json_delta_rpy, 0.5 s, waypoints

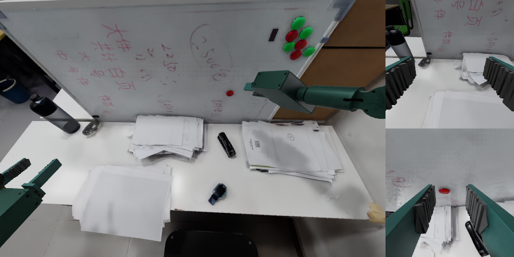R 639 -110 274, 70 42 -58, 1 -81 -58, 36. L 354 466 285, 92 0 -39, 1 -100 3, 80. Camera 257 55 634, 53 7 -85, 5 -100 -4

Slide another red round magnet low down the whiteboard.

{"right": {"position": {"x": 8.6, "y": -88.7, "z": 75.8}, "rotation": {"roll": -17.0, "pitch": 0.0, "yaw": 0.0}, "grip": 0.46}, "left": {"position": {"x": 0.0, "y": -0.1, "z": 0.0}}}
